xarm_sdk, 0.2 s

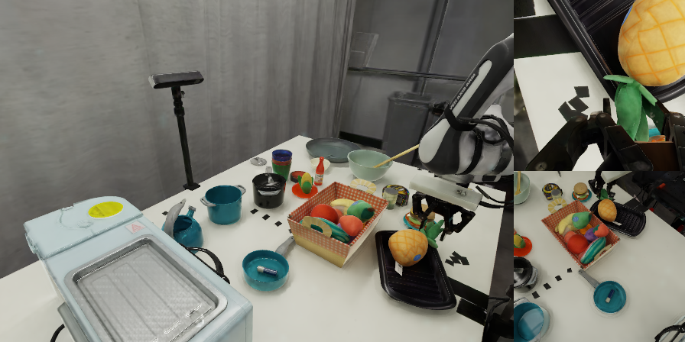R 385 -243 68, 0 1 -100, 99 -13 0, 48. Camera 355 531 563, 57 -69 -46, -77 -64 1
arm.set_servo_cartesian([385.4, -243.1, 67.9, -179.9, -0.7, 82.3])
arm.set_gripper_position(460)

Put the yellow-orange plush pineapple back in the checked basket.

arm.set_servo_cartesian([386.5, -246.3, 63.1, -180.0, -0.1, 82.3])
arm.set_gripper_position(61)
